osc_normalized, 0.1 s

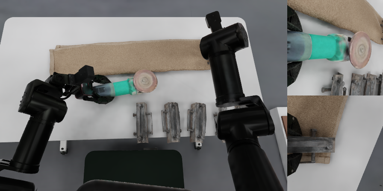R 637 -366 28, 39 -19 -90, 22 -93 29, 34. L 446 92 22, 15 -71 -69, -98 -20 0, 59. Camera 152 -2 858, 31 -5 -95, -1 -100 4

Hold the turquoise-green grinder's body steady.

[0.000, 0.000, 0.000, 0.000, 0.000, 0.000, 1.00, 0.000, 0.000, 0.000, 0.000, 0.000, 0.000, 0.63]
